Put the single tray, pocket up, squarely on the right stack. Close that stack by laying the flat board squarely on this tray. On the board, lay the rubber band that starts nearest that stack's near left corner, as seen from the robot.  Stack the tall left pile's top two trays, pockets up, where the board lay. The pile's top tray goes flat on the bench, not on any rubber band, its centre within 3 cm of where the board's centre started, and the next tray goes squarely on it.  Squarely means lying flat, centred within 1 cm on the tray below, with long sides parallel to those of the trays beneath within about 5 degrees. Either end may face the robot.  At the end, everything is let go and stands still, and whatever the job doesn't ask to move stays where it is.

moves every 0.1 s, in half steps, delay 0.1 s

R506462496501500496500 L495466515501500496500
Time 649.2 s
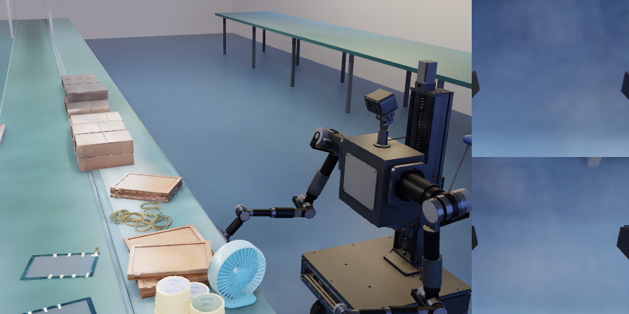C520 R459831800433570476465498594082e589789853 L541834612430567475467501594082e678792656 E500521

R512424496503502491500 L493428525503500491500
R512404491504502489500 L486406533503500491500
R512396490504500489500 L485400535503500491500
R510392489502500490500 L482398536503500491500
R512392491502502490500 L482398536503500491500
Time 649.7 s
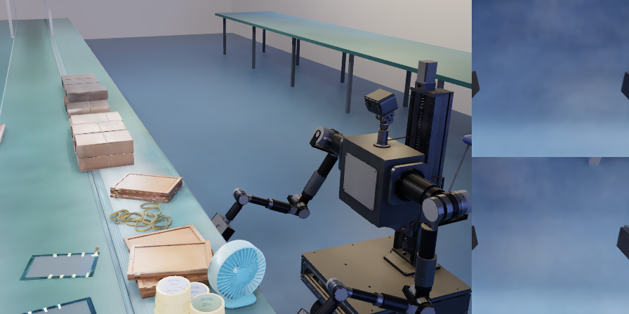C520 R463807796441578479464498593082e579786848 L539813621439576477466501594082e665791657 E500521

R512394491504502489500 L482398536503500491500
R510394489504502489500 L482398536503500491500
R510392489503502491500 L482398536503500491500
R512392490503502491500 L482398536503500491500e404462484
R512392490502502488500 L482398536505500491500e404456478
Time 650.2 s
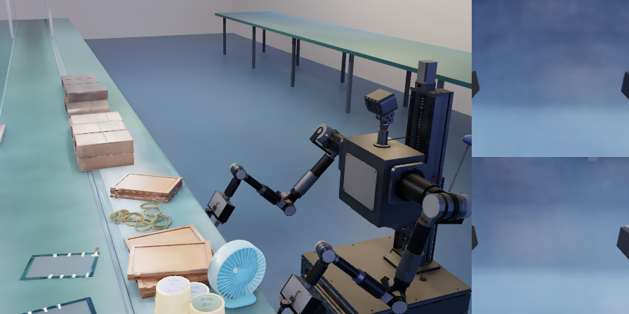C520 R467779794450585483465498594082e560776838 L535787633448583481466501594082e640783658 E500521

R512394490502500488500 L483398534503500492500
R510392489503500491500 L482398536503500492500
R512394490503502491500 L484400539505500491500
R512392490504502489500 L482398538505500491500e406424483
R512392490504502489500 L482398536506500489500e413416477
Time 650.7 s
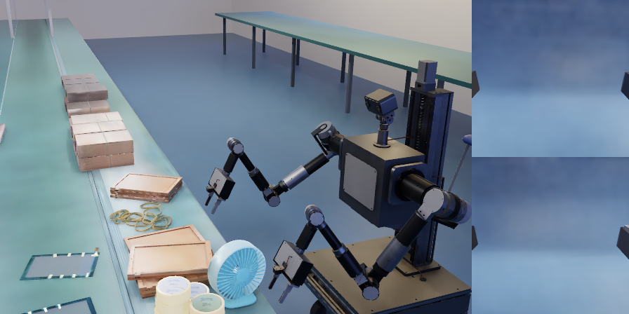C520 R471748790462591487465499594082e539754827 L531758645459590485466500594082e612764658 E500521

R513392488502502490500 L484398532503500491500
R515394488502502488500 L484400537503500491500
R514394490504502489500 L486402538504500489500
R515394488504500489500 L484400539505500491500e437400492
R508412495500500494500 L491416520e467416469
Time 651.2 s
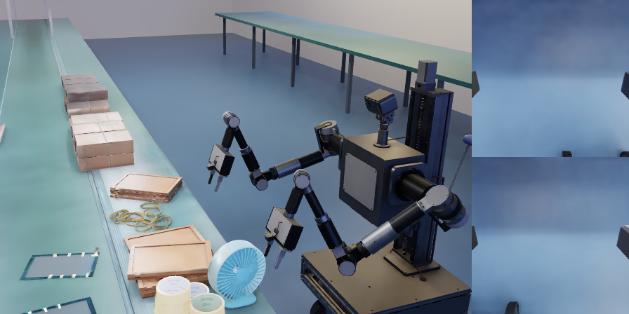C520 R475724787471595491465498594082e530734816 L528735656468594489466499594082e596745658 E500521

R505432498496502505500e553444372 L499430497
R504462499498502499500e549460396 L499464496
R512464490496500492500e522456457 L499466497e503460469
R507448498497500501500 L503448497e501442462
R504462501501502496500 L501462492
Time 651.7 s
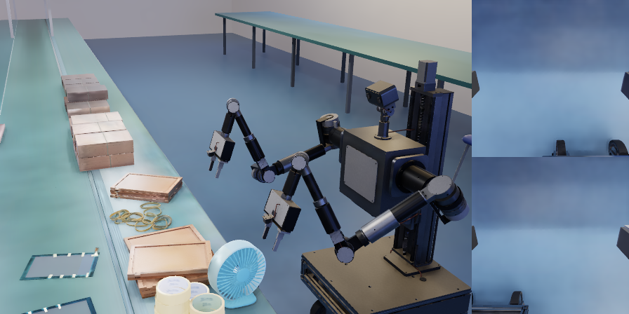C520 R476708787471595491465499594082e534717801 L527721655468594489466500594082e593728652 E500521

R501460503 L499464496
R503448503497500503500 L503450497
R503462503499500497500 L501464496e505456470
R501460503 L501464498e505454463
R503448503497502501500 L503448492
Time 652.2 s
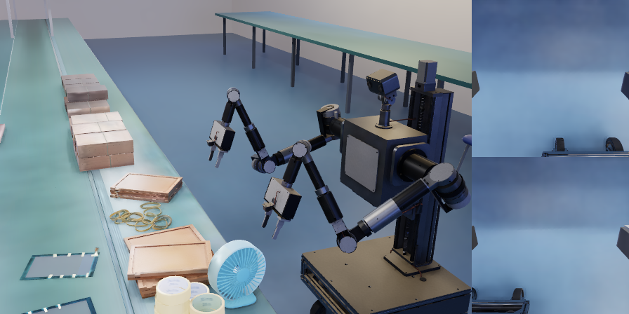C520 R476698787471595490465499594082e534706801 L527711655468594488465500594082e593716647 E500521

R503462503501502498500 L499464496
R501460503 L501462498
R503448503497502501500 L503448499e499442478
R503462503499502496500 L499464497e507454470
R501460503502502494500 L501464492
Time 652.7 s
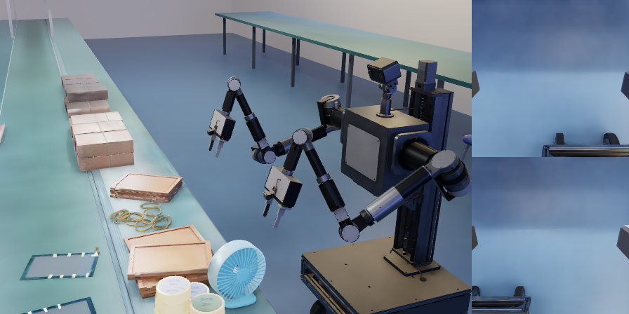C520 R476687787471595490465499594082e535696801 L527701656468594488466500594082e594706644 E500521

R503448503499502502500 L503448497
R503462503499502497500 L501464498
R501460503 L501464498
R503448503497500501500 L503448499e501442481
R503462503501500496500 L501462498e507454475
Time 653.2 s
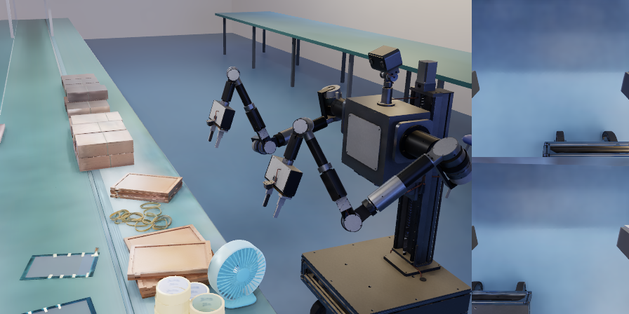C520 R476675786471595490465499594082e535684801 L527690656468594489466500594082e594694642 E500521

R501460503502502494500 L500462494
R503448503497502503500 L501448496
R503462503499502497500 L501464496
R501460503502502494500 L501464498
R503448503499502502500 L501448498
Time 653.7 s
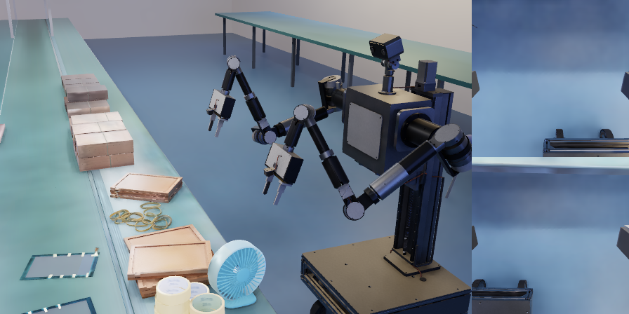C520 R476665786471595490465499594082e535673801 L528681655469594488466500594082e595683639 E500521

R503462503499502496500 L501464498e506456483
R501460503 L501464498e507456481
R503448503499500504500 L502448494
R503462503501502498500 L501462496
R501460503500502494500 L501462498
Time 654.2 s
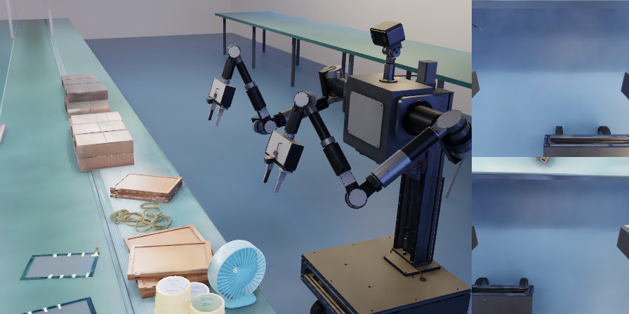C520 R476653786471595490465499594082e535662801 L527670655468594488466500594082e595671638 E500521

R503448503497500501500 L501448498
R503462503501502496500 L501464498
R501458503 L501464496
R503446503497502503500 L503448497
R503462503499502497500 L501464498e505456487
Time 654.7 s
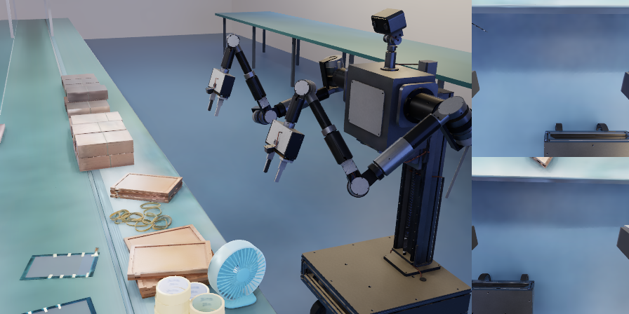C520 R476641787471595490465499594082e535651801 L527659655468594488466500594082e596661637 E500521

R501460503 L499464497e505456485
R503448503499500502500 L502448494
R502464505501502498500 L501462498
R501460503 L501462498
R503448503497500501500 L503448497
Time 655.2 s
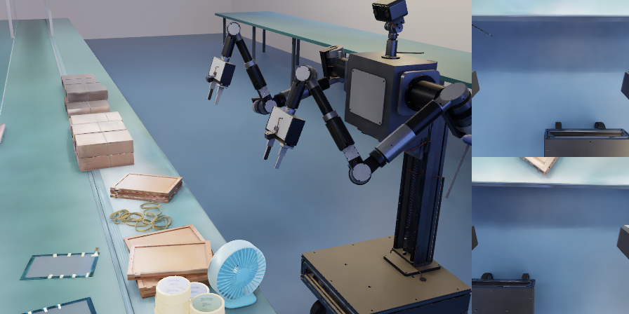C520 R476631787471595490465499594082e535640801 L527650656468594489466500594082e596650636 E500521

R503462503499500496500 L501464498
R501486503502502494500 L501490498
R501498503
R503502503
R503502503
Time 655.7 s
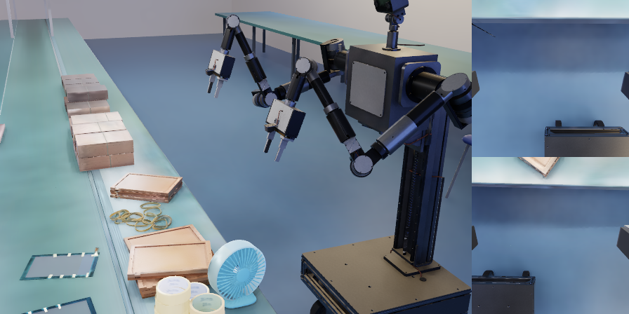C520 R476626786472595491465499594082e535634801 L528645655468594488466500594082e597645636 E500529

hold
R503500503
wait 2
E500640
E500640
E500593
E500525
hold
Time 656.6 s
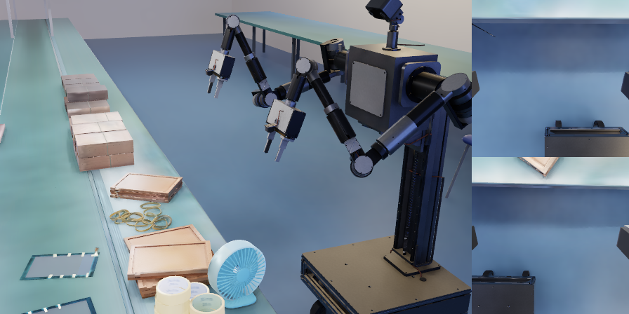C520 R476626787472595491465499594082e534634801 L528645655468594488466500594082e596645635 E500549

hold
B505501499
B510502499
B515503500
B518503500
B519504500
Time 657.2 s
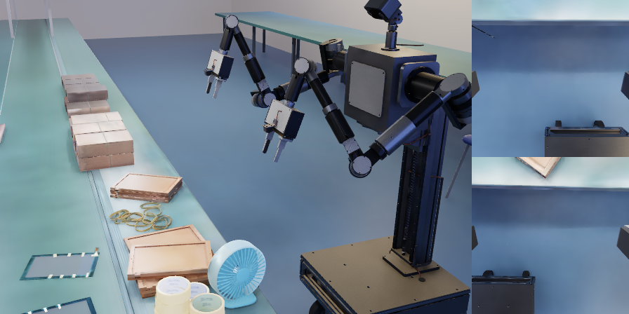C520 R473626785472595491465499594082e532634800 L525645654468594488466500594082e594645634 E500549

B519504500
B519504500
B519504500
B519504500
B519504500
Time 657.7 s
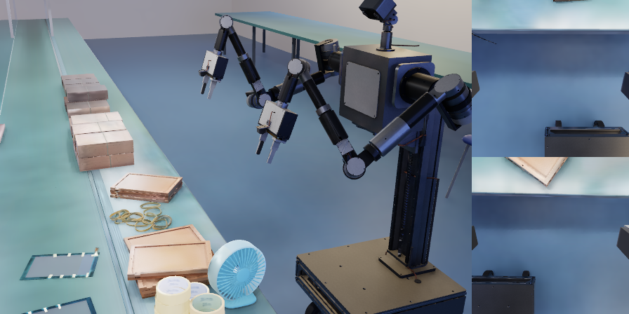C520 R468626782472595491465499594082e527634797 L520645651468594488466500594082e589645631 E500549

B519504500
B518504500
B518504500
B518504500
B519504500
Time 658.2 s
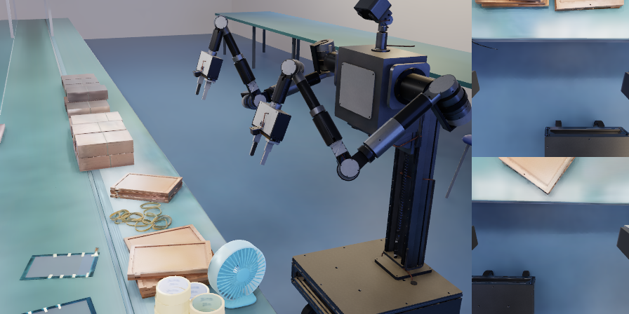C520 R463626779472595491465499594082e522634794 L515645648468594488466500594082e584645628 E500549

B519504500
B519504500
B519504500
B519504500
B519504500
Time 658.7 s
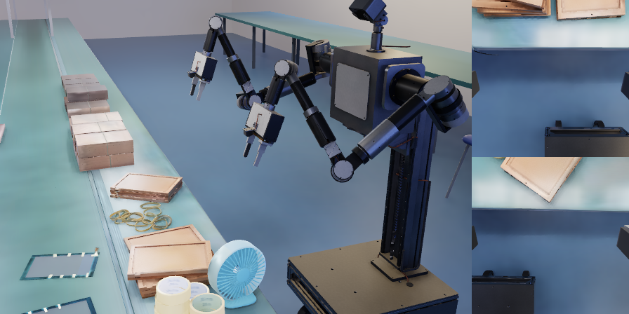C520 R458626776472595491465499594082e516634790 L509645645468594488466500594082e578645625 E500549

B519504500
B519504500
B519504500
B519504500
B519504500
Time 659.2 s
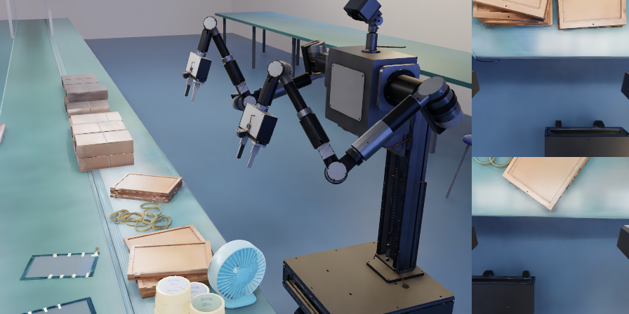C520 R452626773472595491465499594082e511634787 L504645642468594488466500594082e573645622 E500549

B519504500
B518504500
B518504500
B518504500
B519504500
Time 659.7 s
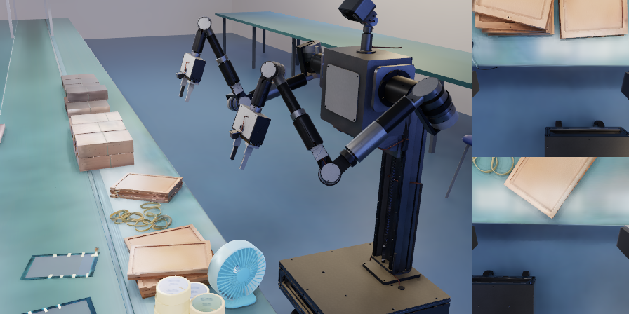C520 R447626770472595491465499594082e506634784 L499645639468594488466500594082e568645619 E500549

B519504500
B519504500
B519504500
B519504500
B519504500
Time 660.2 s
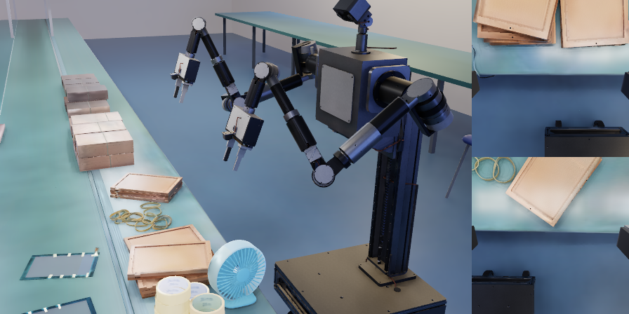C520 R441626767472595491465499594082e500634781 L493645635468594488466500594082e562645616 E500549

B519504500
B519504500
B519504500
B519504500
B519504500
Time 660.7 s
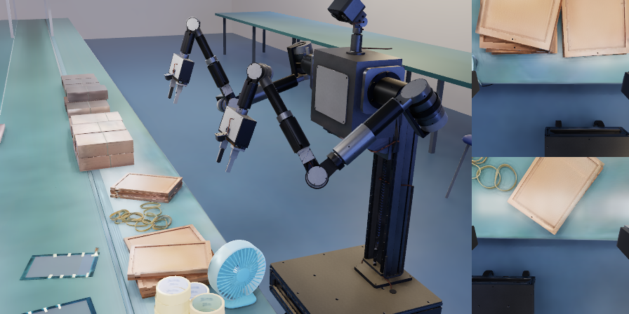C520 R436626763472595491465499594082e495634778 L488645632468594488466500594082e557645613 E500549

B518504500
B518504500
B518504500
B519504500
B519504500
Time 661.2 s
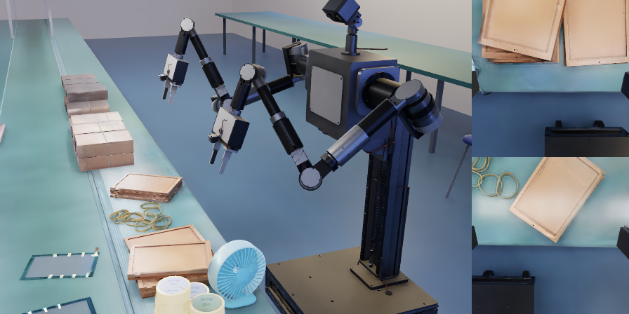C520 R431626760472595491465499594082e489634775 L482645629468594488466500594082e552645609 E500549

B519504500
B519504500
B519504500
B519504500
B519504500
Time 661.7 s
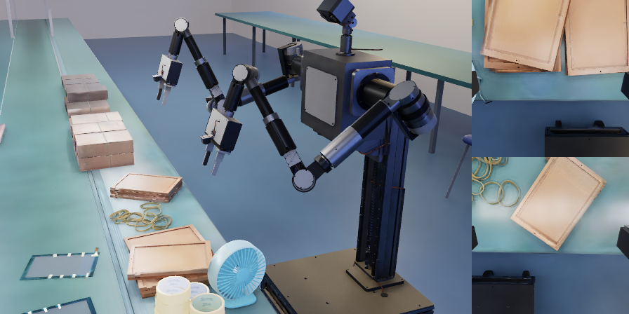C520 R426626758472595491465499594082e485634772 L478645626468594488466500594082e547645607 E500549

B519504500
B519504500
B519504500
B519504500
B519504500
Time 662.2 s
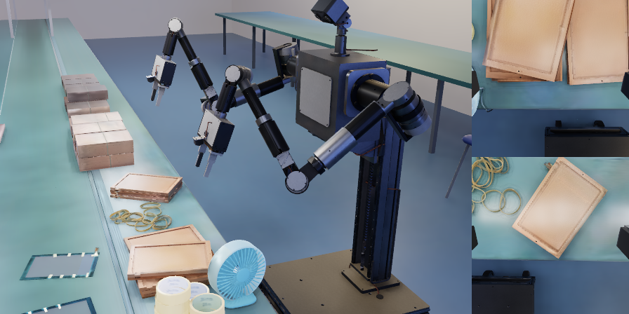C520 R420626754472595491465499594082e479634769 L472645623468594488466500594082e541645603 E500549

B519504500
B519504500
B518504500
B518504500
B518504500
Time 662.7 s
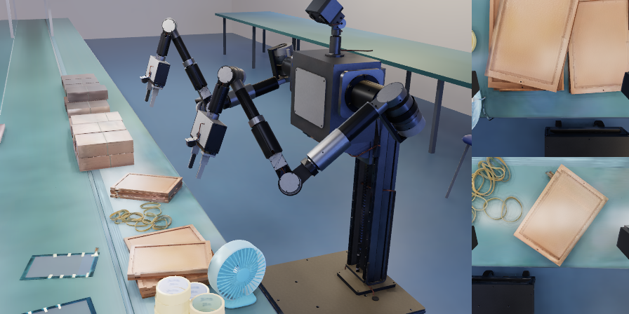C520 R415626751472595491465499594082e474634766 L467645620468594488466500594082e536645601 E500549

B519504500
B519504500
B519504500
B519504500
B519504500
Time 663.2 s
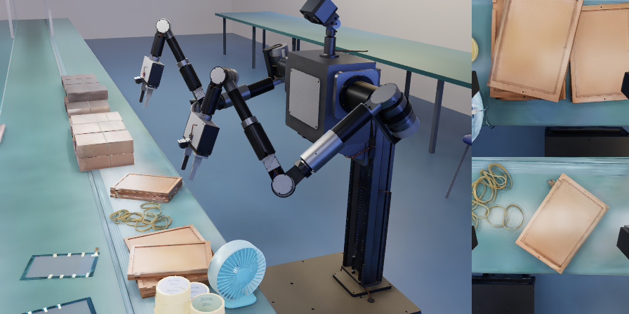C520 R410626748472595491465499594082e469634763 L462645617468594488466500594082e531645597 E500549

B519504500
B519504500
B519504500
B519504500
B519504500
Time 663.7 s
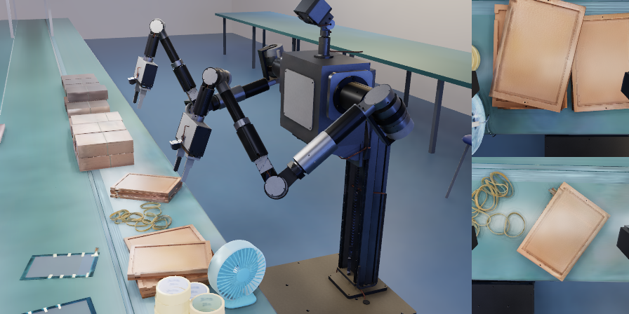C520 R405626745472595491465499594082e464634760 L456645614468594488466500594082e526645594 E500549

B518504500
B518504500
B518504500
B519504500
B519504500
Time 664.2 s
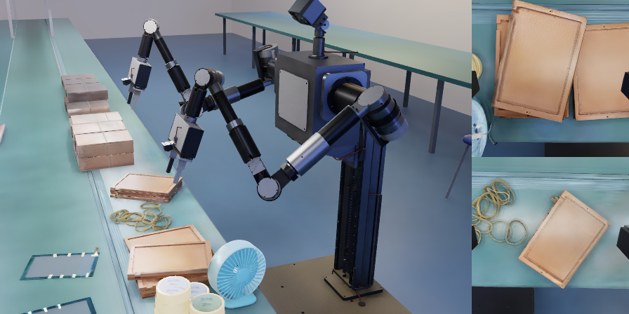C520 R399626742472595491465499594082e458634756 L451645611468594488466500594082e520645591 E500549

B519504500
B519504500
B519504500
B519504500
B514503500
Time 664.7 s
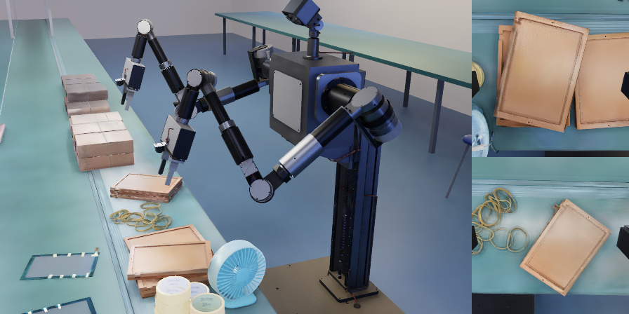C520 R394626739472595491465499594082e454634754 L446645608468594488466500594082e516645588 E500549

B509503500
hold
hold
hold
hold
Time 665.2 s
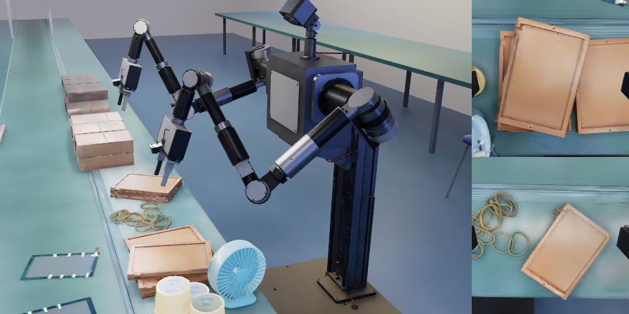C520 R393626738472595491465499594082e453636751 L444645607468594488466500594082e513645587 E500549

R498516482501500498500e506506494
R494560434505498493500e525524479
R501620375510494489500e549542460
R526676324512492483500e572558447
R566718294512492479500e589562443
R611740289510492478500e599560444
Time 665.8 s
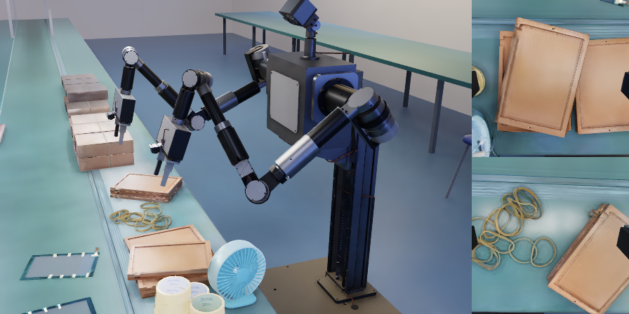C520 R397663702483598497463496593082e466645743 L444645607468594488466500594082e513645587 E500549

R651738306506492477500e602554448
R668712342504496478500e594542458
R652660387502498482500e576528468
R599594438502498488500e547514481
R540534478e517504494
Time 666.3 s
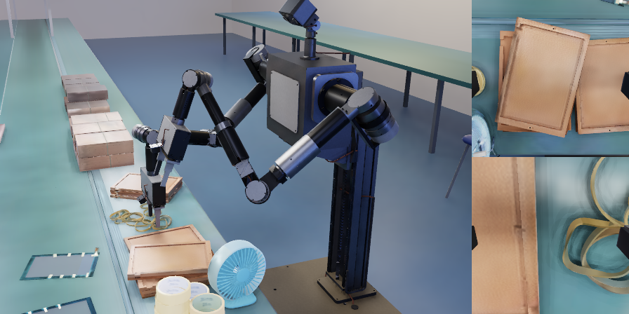C520 R434711664500600500459500591082e486656733 L444645607468594488466500594082e513645587 E500549

R508504496
hold
hold
hold
R500502500500502500460
R500506500500500500460
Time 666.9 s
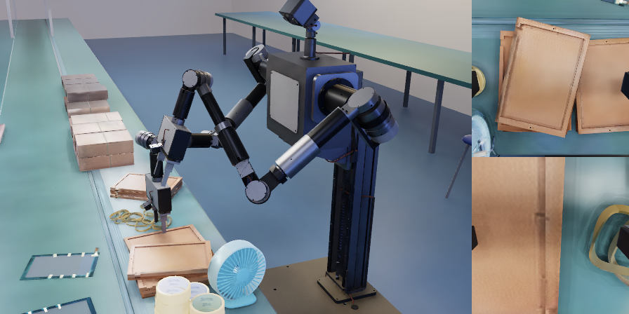C520 R434712663500600500459500591056e487656732 L444645606468594488466500594082e513645587 E500549

R500506500500500500469
R500506500500500500478e483504513
R500506500500500500493e479504516
R494506504
R497506501
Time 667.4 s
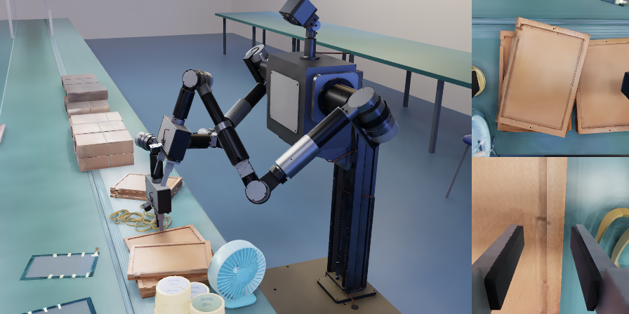C520 R434714663500600500459500591026e485657734 L444645606468594488466500594082e513645587 E500549

R500506500
R500506500
R500506500e483502513
R500506500e479502516
R494506506
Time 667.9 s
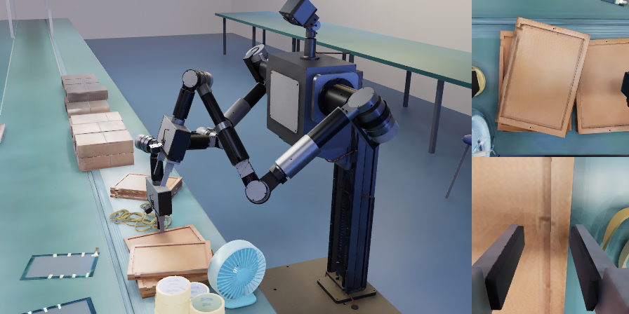C520 R434715663500600500459500591026e484657735 L444645606468594488466500594082e513645587 E500549

R497506503
R500506500
R500506500
R500504500
R500506500e485500512
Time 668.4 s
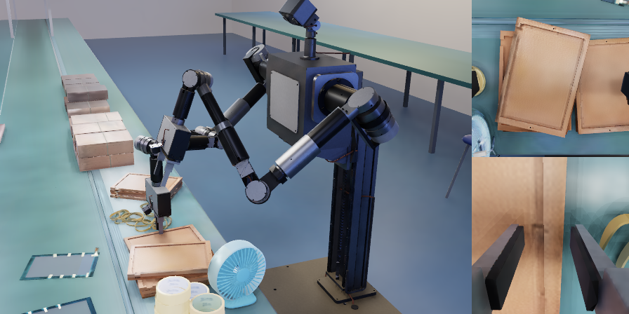C520 R434716663500600500459500591026e482658736 L444645606468594488466500594082e513645587 E500549

R500506500e483500513
R496506505
R499506502
R498506499
R500506500
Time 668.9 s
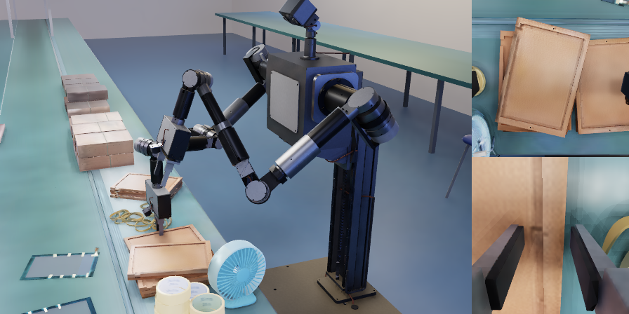C520 R434718663500600500459500591026e481658738 L444645606468594488466500594082e513645587 E500549

R500500500
hold
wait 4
R500500500500500500475
R500500500500500500475
R500500500500500500490
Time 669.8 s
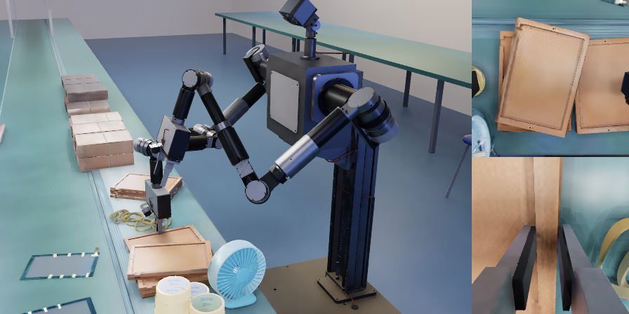C520 R434718663500600500459500591011e480657737 L444645607468594488466500594082e513645587 E500549

R500500500500500500490
R500500500500500500490
R499472497513500505490
R497444497528502512490
R483434528527500514490
R469432563523498513490
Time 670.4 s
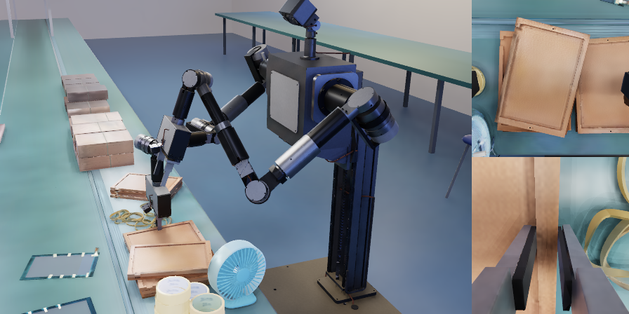C520 R433710666494599516459483590011e478652735 L444645606468594488466500594082e513645587 E500549

R472438581509510505490
R482440585496520500490
R482444589491522501490
R483446592491522501490e466534569
R486450580494518500490e468522558
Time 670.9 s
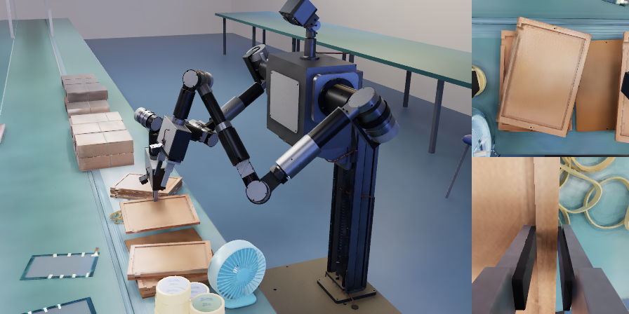C520 R428693689494598517474482595011e473657744 L445645606468594488465500594082e514645587 E500549

R483456570496516500490
R491478535497508501490
R498496506
hold
hold
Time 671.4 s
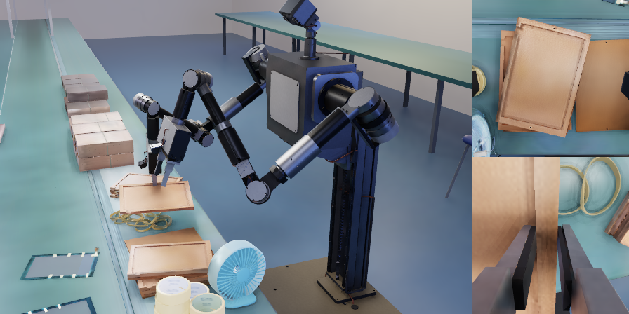C520 R426688699495599516480483597011e469662754 L444645606468594488466500594082e514645587 E500549

hold
R490512526495506496490e499514521
R469542602485520488490e502552577
R448570698480538486490e509586644
R444580778482548491490e527598693
R461564814489550500490e547584707
